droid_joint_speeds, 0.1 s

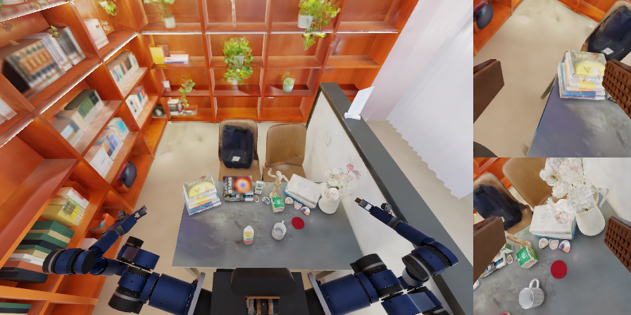R joints 86 -55 -154 -85 -122 -115, 321 -513 473, 78 1 -62, -33 -84 -43, 75. L joints -99 -63 -145 105 -135 149, 302 539 450, 78 8 -62, 32 -91 28, 75. Camera -75 57 1256, 66 1 -75, 0 -100 -2

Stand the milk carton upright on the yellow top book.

[0.00, 0.00, 0.00, 0.00, 0.00, 0.00, 0.00, 0.87, 0.87, 0.32, -0.39, 0.85, -0.23, 0.00]
